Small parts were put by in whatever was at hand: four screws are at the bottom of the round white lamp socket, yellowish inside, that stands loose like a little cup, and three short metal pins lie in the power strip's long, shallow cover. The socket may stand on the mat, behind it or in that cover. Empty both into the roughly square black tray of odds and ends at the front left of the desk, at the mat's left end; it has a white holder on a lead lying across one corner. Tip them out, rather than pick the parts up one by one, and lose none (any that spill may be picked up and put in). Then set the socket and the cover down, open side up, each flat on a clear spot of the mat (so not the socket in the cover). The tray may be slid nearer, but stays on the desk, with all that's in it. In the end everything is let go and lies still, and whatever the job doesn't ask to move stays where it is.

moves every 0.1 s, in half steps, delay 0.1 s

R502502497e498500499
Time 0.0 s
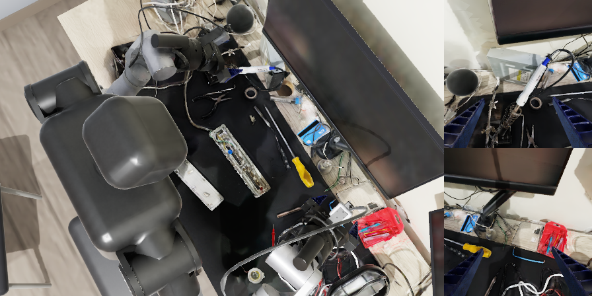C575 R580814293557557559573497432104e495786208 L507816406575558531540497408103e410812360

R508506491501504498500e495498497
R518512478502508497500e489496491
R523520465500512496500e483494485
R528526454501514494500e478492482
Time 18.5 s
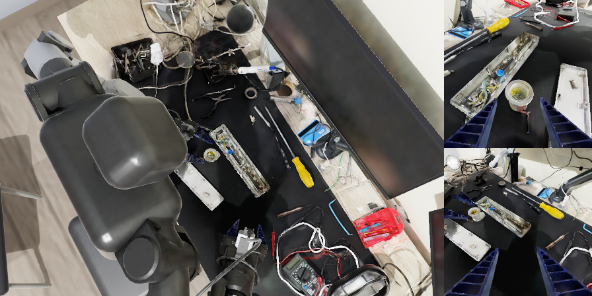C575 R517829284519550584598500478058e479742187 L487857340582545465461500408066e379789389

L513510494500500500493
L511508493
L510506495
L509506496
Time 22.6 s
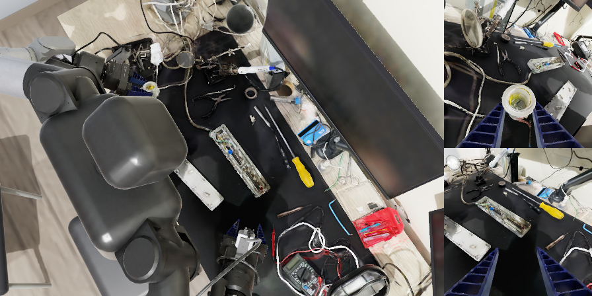C575 R517829284519550584598500478058e479742187 L441840390591539487511447416039e347759372

L464502560470480510490
L465502563472480511490
L466500561472480511490
L464500560470480510490
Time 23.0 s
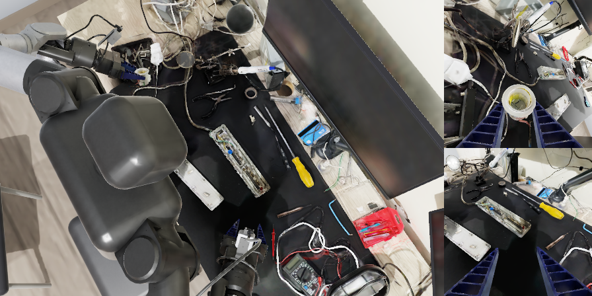C575 R517829284519550584598500478058e479742187 L433840402590543492527431433039e349755378

L467502555473482510490
L472502546479486508490
L478500536482488506490
L488500521491494504490
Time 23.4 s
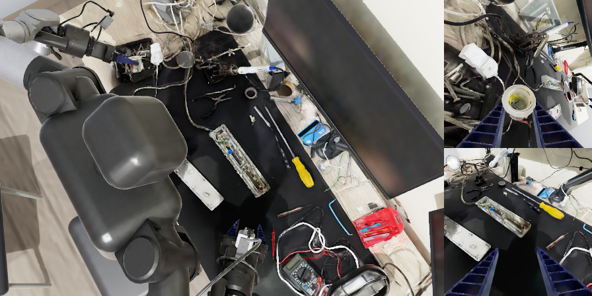C575 R517829284519550584598500478058e479742187 L428840412588547494538422450039e351752383

L490500517493496503490
L490500520491494504490
L489500519491494504490
L491500515493496503490
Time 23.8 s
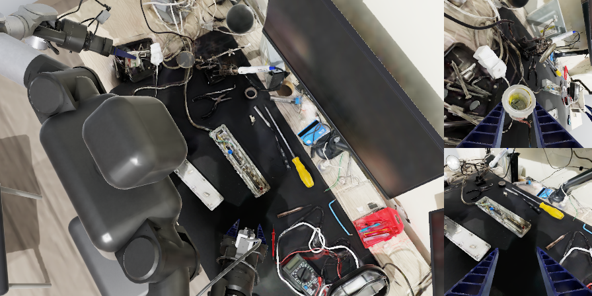C575 R517829284519550584598500478058e479742187 L426840416587548495542420457039e352752385

L492500514493496503490
L494500510495496501490
L494500510496498502490
L494500510495498501490
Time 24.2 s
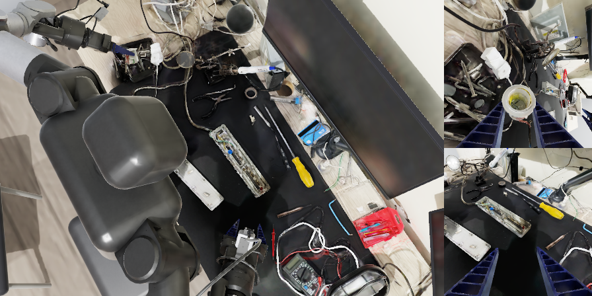C575 R517829284519550584598500478058e479742187 L424840418587550496544419461039e353751386

L496498511495496501490
L496500507
hold
hold
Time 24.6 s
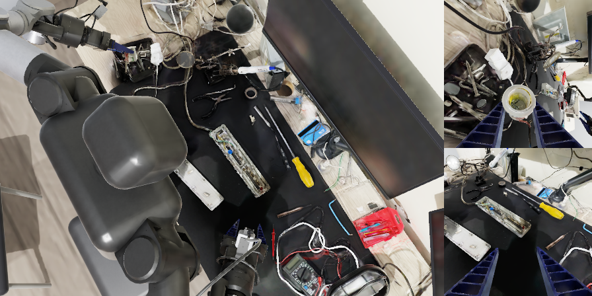C575 R517829284519550584598500478058e479742187 L424840419587550496545418464039e354751388

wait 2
L509504501486492501490
L522510499471484501490
L527512498468482502490
L525512497467482501490
L526510495467482501490
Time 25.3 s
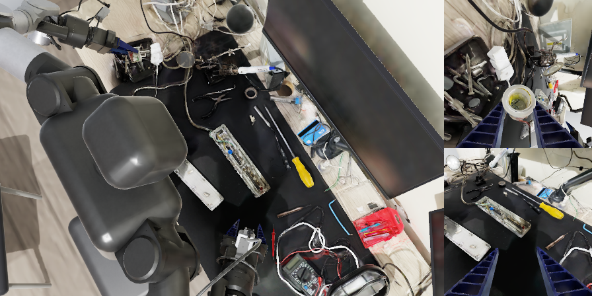C575 R517829284519550584598500478058e479742187 L428842419587550496549414491039e356752390

L524512498468482502490
L523512497467482501490
L518512497468484502490
L510508499483490501490
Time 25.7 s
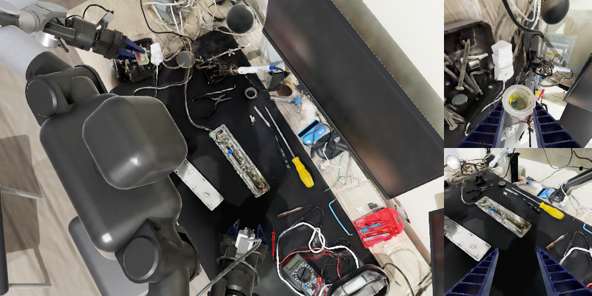C575 R517829284519550584598500478058e479742187 L433845419586550496550416519039e358754392

L507506500481490500490
L505510499474484501490
L504508500481490500490
L503508499478488501490
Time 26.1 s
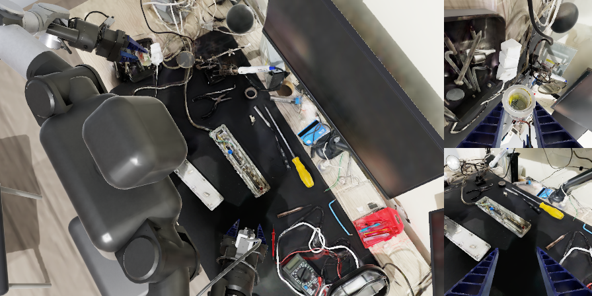C575 R517829284519550584598500478058e479742187 L433846419586550496548420535039e359755393

L503510499471484501490
L499508497481490500490
L500504500481488500490
L500506500470482503490
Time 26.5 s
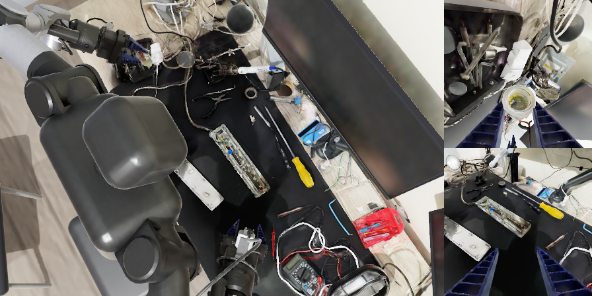C575 R517829284519550584598500478058e479742187 L434848419587550496543430557039e361757394

L501506498466482503490
L500502500467482501490
L500502500468482502490
L501502498468482502490
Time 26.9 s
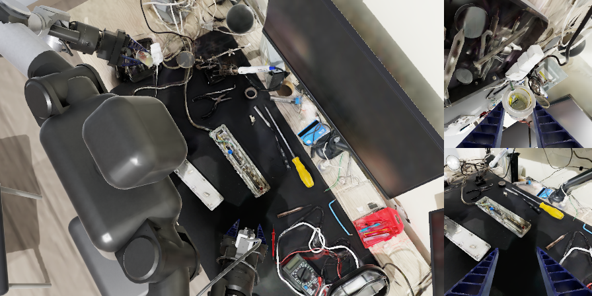C575 R517829284519550584598500478058e479742187 L433848419586550496535446576039e362757395

L501500498467482501490
L502498497467482501490
L500500500468482502490
L501500498467482501490
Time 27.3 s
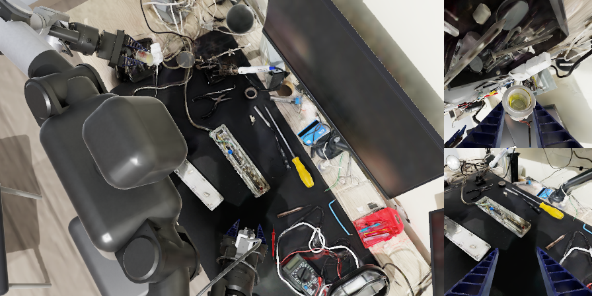C575 R517829284519550584598500478058e479742187 L434848419586550496522470593039e362756396

L501500498481490500490
hold
hold
hold
